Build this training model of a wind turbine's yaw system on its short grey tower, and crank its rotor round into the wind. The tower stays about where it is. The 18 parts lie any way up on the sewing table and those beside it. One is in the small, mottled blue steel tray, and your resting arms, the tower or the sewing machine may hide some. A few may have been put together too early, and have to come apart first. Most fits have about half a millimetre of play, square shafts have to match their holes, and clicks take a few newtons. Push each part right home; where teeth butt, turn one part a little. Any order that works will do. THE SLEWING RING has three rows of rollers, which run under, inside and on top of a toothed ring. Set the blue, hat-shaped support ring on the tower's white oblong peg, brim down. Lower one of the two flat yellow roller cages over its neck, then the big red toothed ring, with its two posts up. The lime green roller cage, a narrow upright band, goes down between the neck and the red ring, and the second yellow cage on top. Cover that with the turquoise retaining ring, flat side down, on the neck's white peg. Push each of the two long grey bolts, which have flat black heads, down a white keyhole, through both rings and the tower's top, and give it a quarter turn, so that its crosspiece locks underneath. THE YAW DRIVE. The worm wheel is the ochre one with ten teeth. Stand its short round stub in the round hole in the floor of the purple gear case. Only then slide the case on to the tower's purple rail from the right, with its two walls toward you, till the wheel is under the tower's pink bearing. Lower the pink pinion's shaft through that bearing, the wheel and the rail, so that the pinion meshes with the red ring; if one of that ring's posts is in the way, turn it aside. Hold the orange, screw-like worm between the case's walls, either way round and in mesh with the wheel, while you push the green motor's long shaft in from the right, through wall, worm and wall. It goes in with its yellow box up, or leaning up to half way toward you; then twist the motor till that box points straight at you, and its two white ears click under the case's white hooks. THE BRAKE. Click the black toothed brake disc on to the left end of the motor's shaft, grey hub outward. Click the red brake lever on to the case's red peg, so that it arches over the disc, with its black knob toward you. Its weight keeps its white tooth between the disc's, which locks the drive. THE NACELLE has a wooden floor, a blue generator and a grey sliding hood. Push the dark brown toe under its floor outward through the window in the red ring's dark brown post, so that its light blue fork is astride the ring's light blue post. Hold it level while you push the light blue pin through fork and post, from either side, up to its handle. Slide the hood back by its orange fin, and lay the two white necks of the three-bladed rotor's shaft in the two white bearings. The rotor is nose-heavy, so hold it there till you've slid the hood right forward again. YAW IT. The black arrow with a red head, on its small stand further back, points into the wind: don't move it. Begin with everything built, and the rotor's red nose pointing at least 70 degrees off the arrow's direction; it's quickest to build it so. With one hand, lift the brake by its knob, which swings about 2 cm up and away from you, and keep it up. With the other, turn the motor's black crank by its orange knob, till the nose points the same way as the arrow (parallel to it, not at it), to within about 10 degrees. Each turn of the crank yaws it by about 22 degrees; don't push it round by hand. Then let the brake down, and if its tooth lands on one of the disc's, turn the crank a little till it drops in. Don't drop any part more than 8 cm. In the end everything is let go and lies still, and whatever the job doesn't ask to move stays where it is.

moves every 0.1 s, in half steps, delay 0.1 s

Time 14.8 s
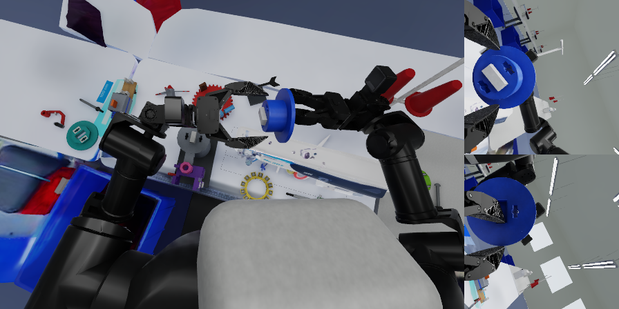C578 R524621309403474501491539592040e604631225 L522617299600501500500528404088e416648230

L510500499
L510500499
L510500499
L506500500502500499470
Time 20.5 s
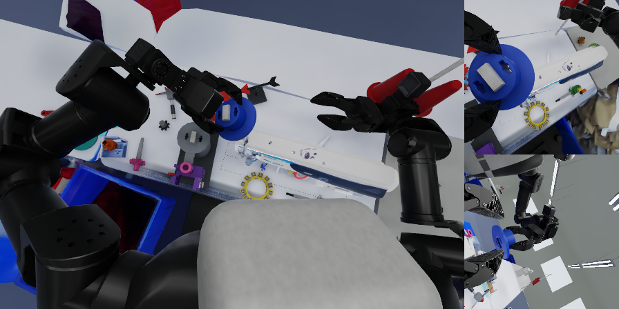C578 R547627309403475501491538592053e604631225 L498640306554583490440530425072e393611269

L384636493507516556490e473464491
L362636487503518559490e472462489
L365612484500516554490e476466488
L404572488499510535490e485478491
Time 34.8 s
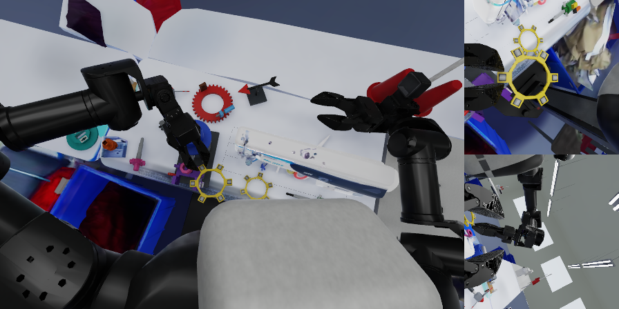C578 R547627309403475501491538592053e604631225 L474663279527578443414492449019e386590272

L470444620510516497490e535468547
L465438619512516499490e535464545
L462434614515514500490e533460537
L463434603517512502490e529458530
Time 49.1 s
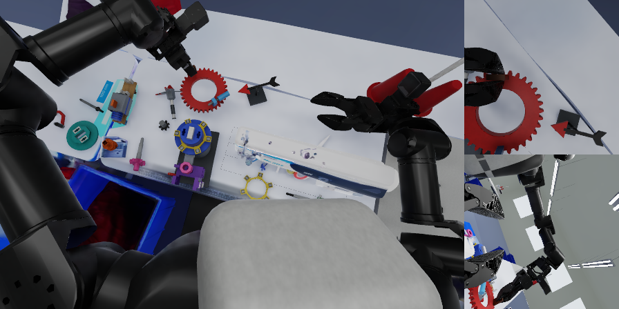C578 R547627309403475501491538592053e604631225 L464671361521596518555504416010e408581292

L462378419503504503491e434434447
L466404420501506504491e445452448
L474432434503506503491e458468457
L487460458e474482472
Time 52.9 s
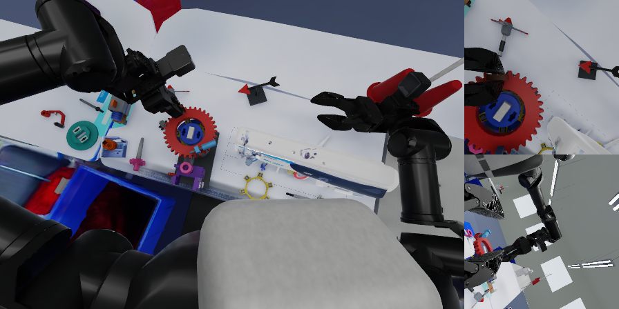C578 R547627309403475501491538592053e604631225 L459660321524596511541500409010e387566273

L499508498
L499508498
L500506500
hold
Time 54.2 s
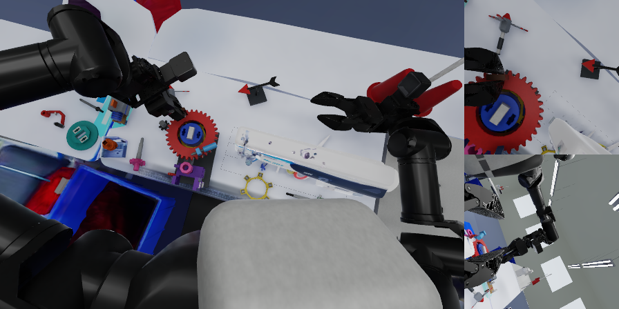C578 R547627309403475501491538592053e604631225 L459665320524596511541500409010e388568274

L498508501
L500506500
L500508500
L500506500
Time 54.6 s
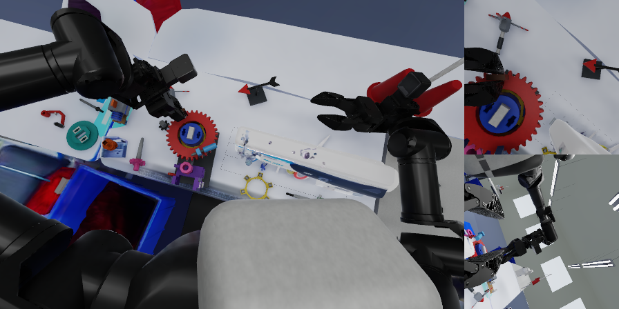C578 R547627309403475501491538592053e604631225 L459667320524596511541500409010e388568274

hold
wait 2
L500502500498500501514
L498502501498500501512
L498500501500500500510
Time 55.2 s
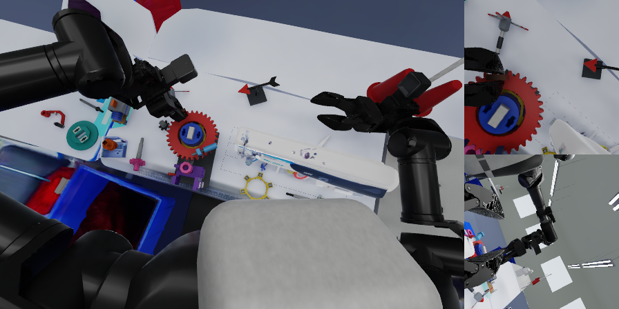C578 R547627309403475501491538592053e604631225 L459667321524596510541499409013e388568274

hold
hold
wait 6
R506500498499498496500e504494501
R526496495494498487500e525478500
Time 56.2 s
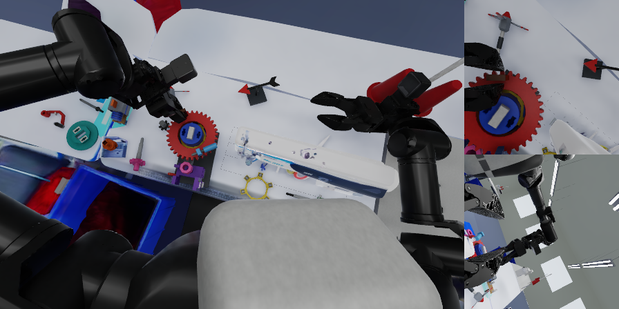C578 R547627309403475501491539592053e605630224 L459667321524596510541499409020e388568274

R556488493491500473500e552452492
R586478488487502460500e574426482
R606468480485506450500e582406474
R624460469481512443500e583390461
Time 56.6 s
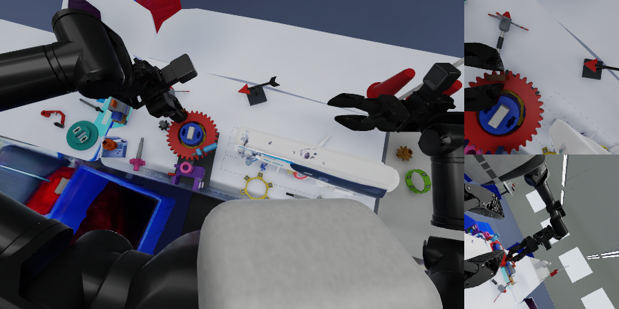C578 R559625306400495502500548588053e615620222 L459667321524596510541499409020e388568274

R634452460478518442500e577380446
R638446451479524444500e564376437
R634444444478528448500e547382429
R620446439479530454500e532394427
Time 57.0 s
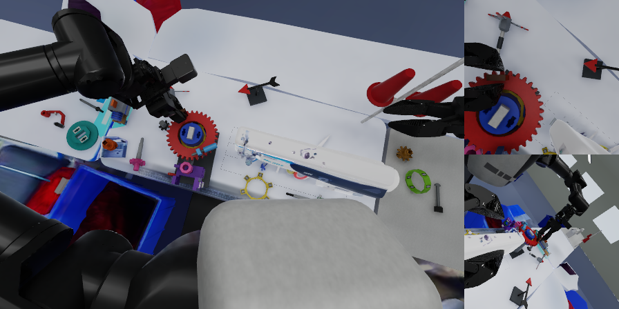C578 R586616297407535513532557576053e629598211 L459667321524596510541499409020e388568274

R600450440482530463500e519412431
R575460449486524473500e507436442
R545476467493514483500e503462464
R515490486498506492500e500484484
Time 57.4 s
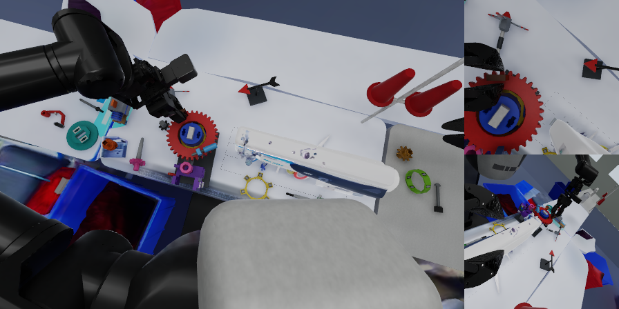C578 R605607287422557524558554561053e633582199 L459667321524596510541499409020e388568274

R503500497
hold
hold
hold
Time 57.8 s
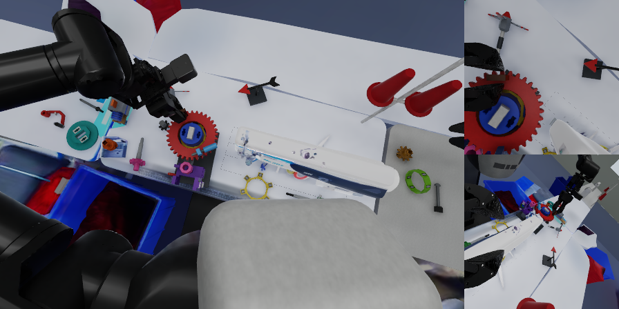C578 R606607286423559525560553559053e633580197 L459667321524596510541499409020e388568274

R511522503497504497500e500504500
R545578513490514484500e499514504
R590654518479526468500e498528509
R628714499469532454500e497540511
R654748465460534444500e494550508
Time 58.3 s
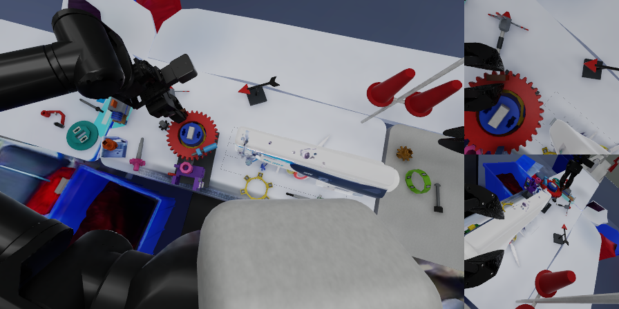C578 R620628289439574528576546546053e633584198 L459667321524596510541499409020e388568274

R666750425457530439500e493556504
R662726393457522439500e491556496
R647684376460516444500e490550492
R613632387467508455500e491538490
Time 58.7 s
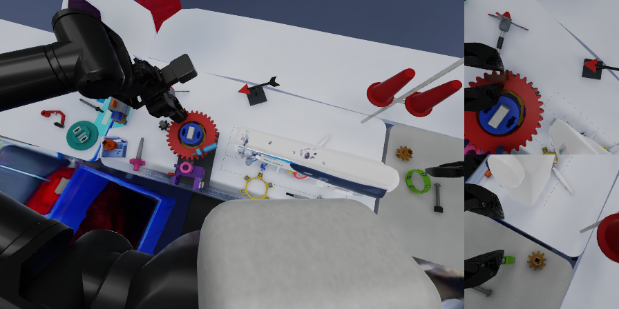C578 R654674274483598512597514520053e631594199 L459667321524596510541499409020e388568274

R567576424478504473500e494524493
R523530469491502490500e498510499
R504508493
hold
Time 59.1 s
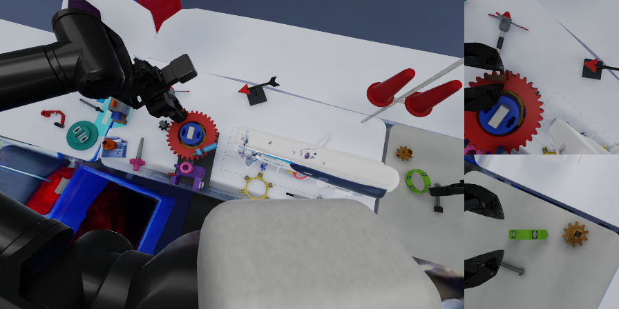C578 R666688262500600500599500516053e630598198 L459667321524596510541499409020e388568274

hold
hold
hold
R502510499500500500487
R502522499500500500487
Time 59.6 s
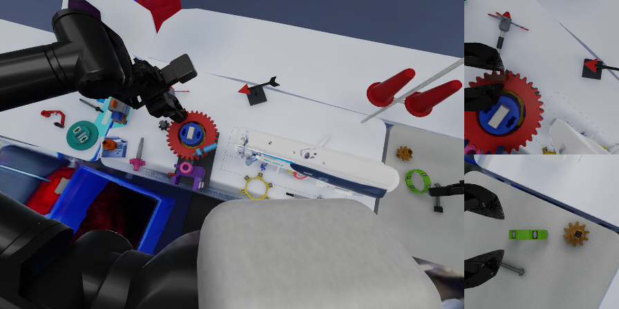C578 R666688261500600500599500516052e630599198 L459667321524596510541499409020e388568274

R499532498500500500489
R498530499498500501495
R498528499
R499528502
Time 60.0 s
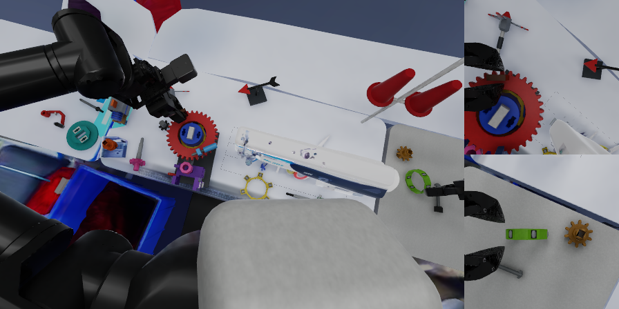C578 R666694261500600499599500516040e629601198 L459667321524596510541499409020e388568274

R500528500
R499526498
R501518498
R501518498
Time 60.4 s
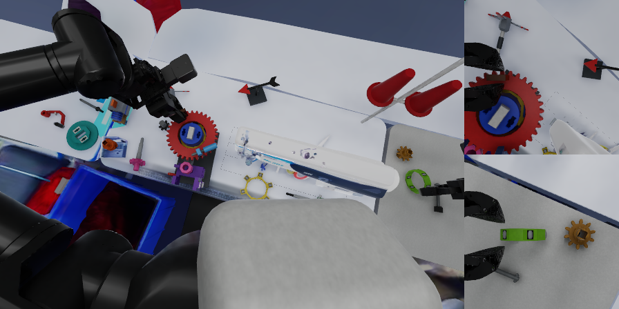C578 R666698261500600499599500516040e628604200 L459667321524596510541499409020e388568274

R500518500
R498520501
R499518498
R499516498
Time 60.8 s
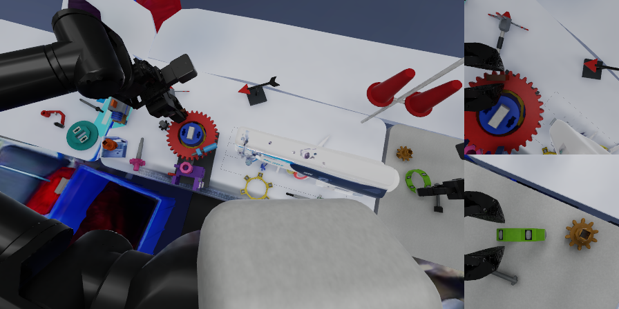C578 R666702261500600499599500516040e627606200 L459667321524596510541499409020e388568274

R499514498
R500514500
R502512499
R500510500
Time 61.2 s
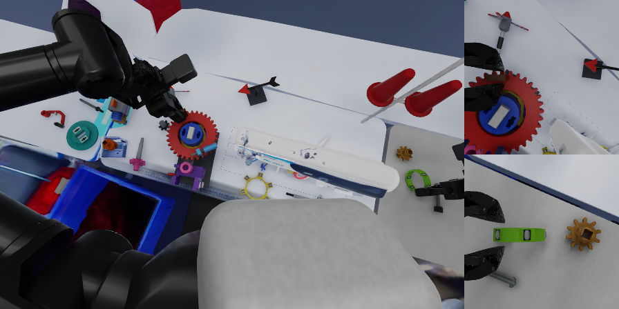C578 R666704261500600499599500516040e627607201 L459667321524596510541499409020e388568274

R501508502
R500508500
R500508500
R500510500
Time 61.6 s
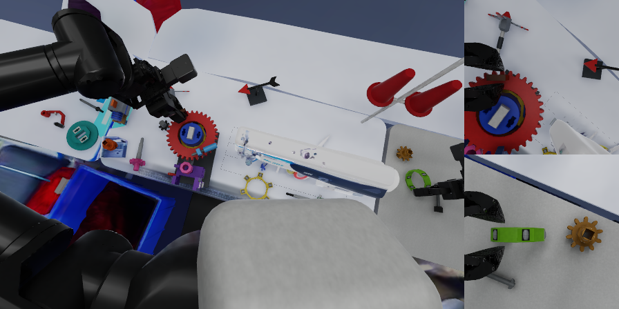C578 R666706261500600499599500516040e626608201 L459667321524596510541499409020e388568274

R500510500
R500508500
R500506500
R500508500
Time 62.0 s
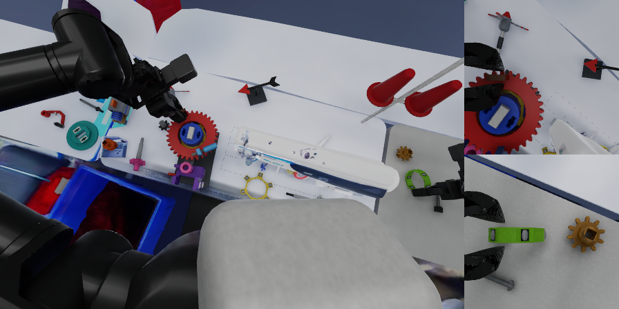C578 R666707261500600499599500516040e626609202 L459667321524596510541499409020e388568274

R500508500
R500510500
R500510500
R500506500500500500468
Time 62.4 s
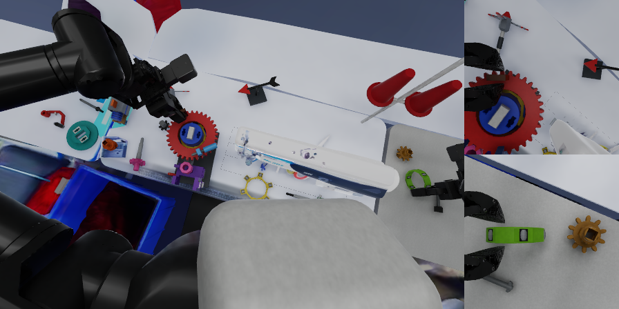C578 R666709261500600499599500516040e626610202 L459667321524596510541499409020e388568274

R500502500500500500468
R500500500500498500476
R500500500500498500490
R502500499500500500489
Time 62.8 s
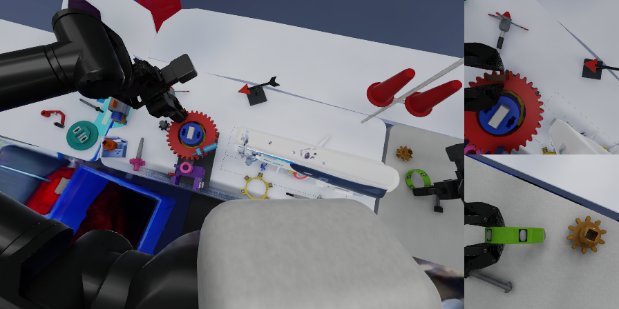C578 R666709261500600499599500516019e626610202 L459667321524596510541499409020e388568274

R502500499500500500489
hold
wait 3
R489476520505502505490e504490499
R453406564518502520490e515462496
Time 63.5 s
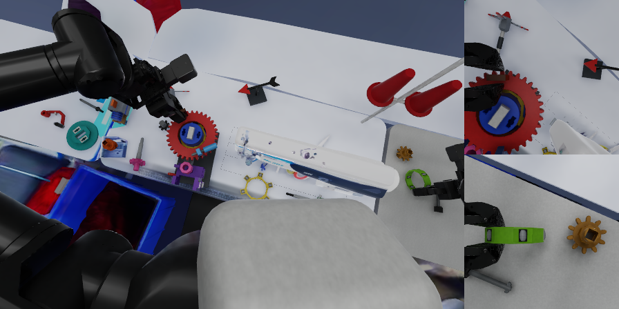C578 R666709262499600500599501516019e626608202 L459667321524596510541499409020e388568274

R406312614531498537490e528428490
R374240625539490546490e531406484
R421328575526490526490e517440487
R416334541521486523490e514442482
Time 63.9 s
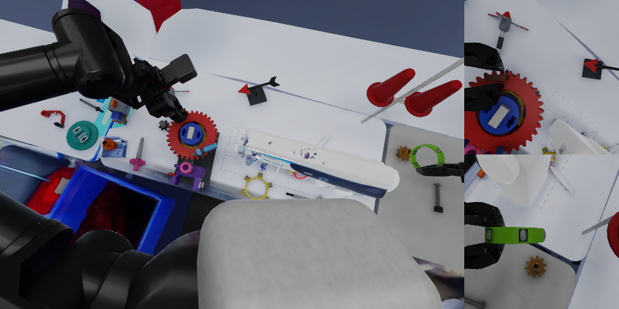C578 R647674279474595517595523521019e630596200 L459667321524596510541499409020e388568274

R378322516517482533490e511436478
R411334515518482520490e509442479
R464430503506492507490e502476493
R488486501
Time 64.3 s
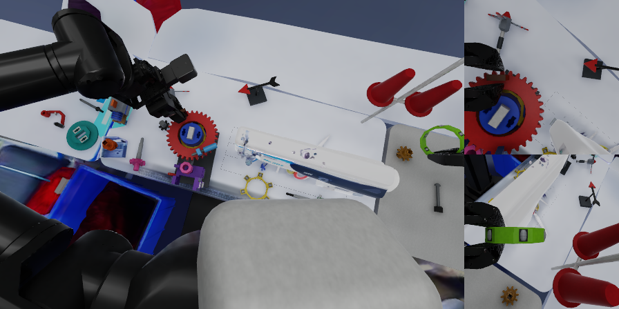C578 R629645283457587523588535532019e632586196 L459667321524596510541499409020e388568274

R496500499
hold
hold
hold
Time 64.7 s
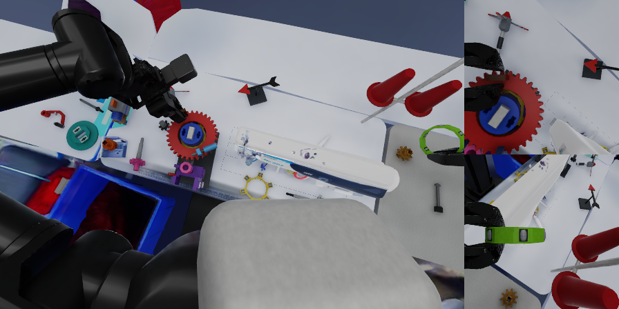C578 R628644283456587523587536533019e632587197 L459667321524596510541499409020e388568274

hold
R484502508502498506490e499506504
R442512530503494520490e498524523
R381520559506490538490e493548552
R323514582506482552490e484562581
R279490596505474559490e472560611
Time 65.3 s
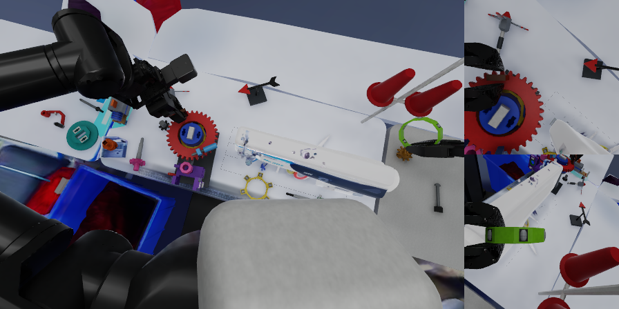C578 R611646290439576522577551538019e631592204 L459667321524596510541499409020e388568274

R250460595503466557490e459546635
R238432580501460549490e446524647
R248416557498458540490e436498647
R272412532496460530490e430478634
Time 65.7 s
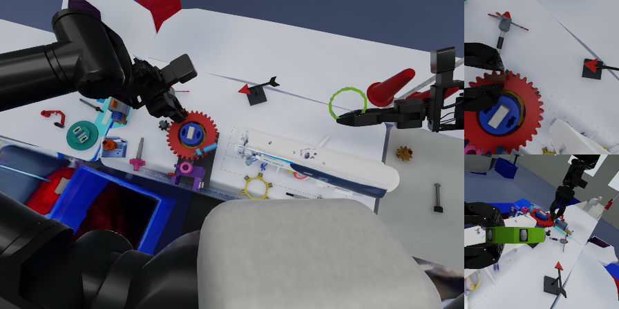C578 R561637307411546503541574553019e622600229 L459667321524596510541499409020e388568274

R312424511495464520490e431466614
R361442500496472509490e442464584
R421466498499484502490e463472549
R471486499500494500490e486486518
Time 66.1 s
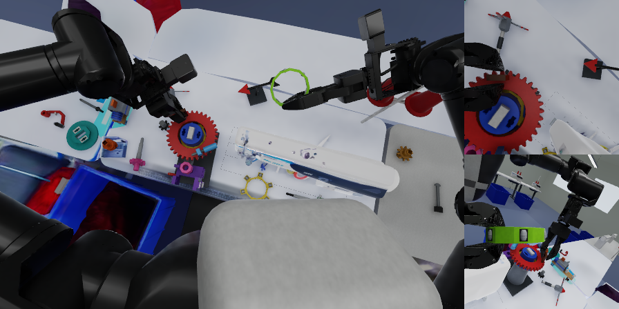C578 R526623309408534481518580557019e610595250 L459667321524596510541499409020e388568274

hold
hold
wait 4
L493474498e494494493
L480428493501498502500e483488476
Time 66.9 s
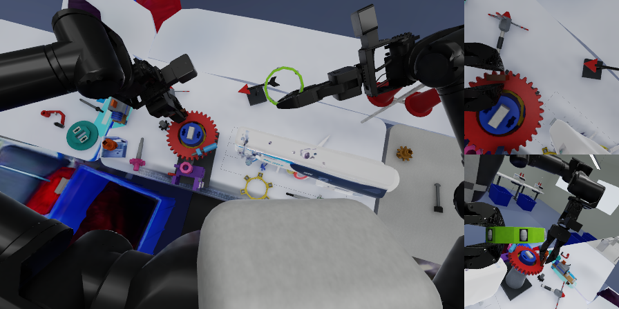C578 R524622309408534480517580557019e609594252 L459667320524597510541499409020e388568274

L478414494e480488470
L493446504e489494482
L501484504
hold
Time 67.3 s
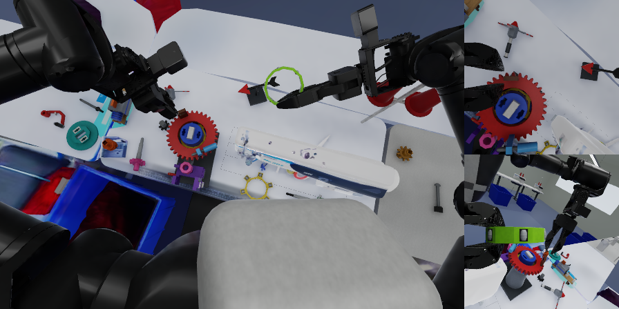C578 R524622309408534480517580557019e609594252 L455655319523597511542500409020e385566270

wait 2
L516486514505504497500e505492505
L561446552518518491500e516472514
L617388591537536484500e534444526
L669330598551556480500e549420528
